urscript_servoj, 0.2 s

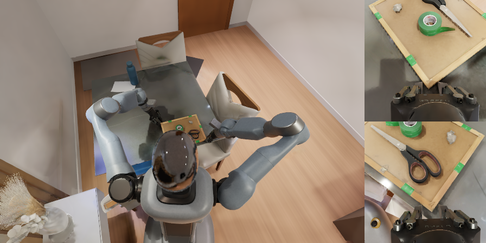R joints 63 47 -126 111 93 -19 -6, 443 -163 17, 21 34 -92, 84 -54 -1, 32. L joints 132 64 -61 -65 -63 -14 55, 557 157 21, -9 -40 -91, -96 29 -3, 32. Camera -192 -31 1198, 55 3 -83, 4 -100 0
servoj([1.0958, 0.8129, -2.1931, 1.9308, 1.6199, -0.3288, -0.1068]) # right
rq_move(177) # right
servoj([2.2996, 1.1192, -1.0565, -1.1326, -1.0953, -0.2472, 0.9669]) # left
rq_move(175) # left

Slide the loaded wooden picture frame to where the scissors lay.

servoj([1.0855, 0.8341, -2.1757, 1.8753, 1.6009, -0.3137, -0.1598]) # right
rq_move(187) # right
servoj([2.3074, 1.1259, -1.0687, -1.1165, -1.1191, -0.2331, 0.9646]) # left
rq_move(187) # left
